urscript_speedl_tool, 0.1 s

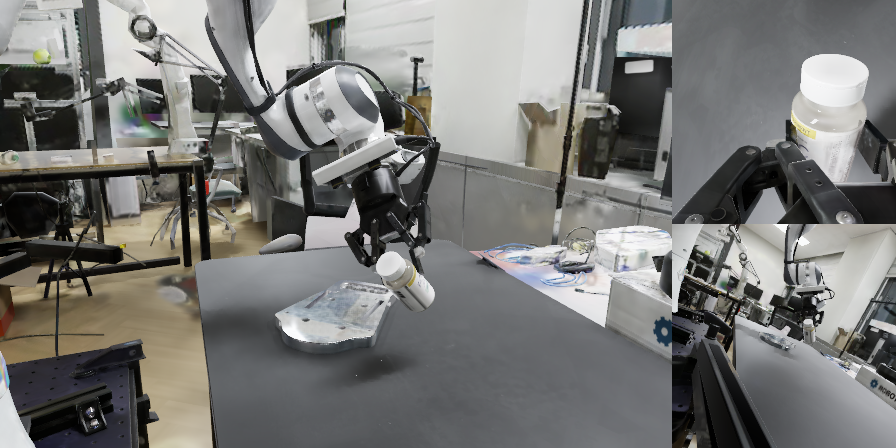R 98 270 735, 22 74 -64, -85 47 24, 49. Camera 417, 0 25 97, 100 0 0

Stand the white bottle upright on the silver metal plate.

speedl(in_tool([-0.087, 0.103, -0.206, 0.40, 0.51, -1.09]), a=5)
rq_move(229)
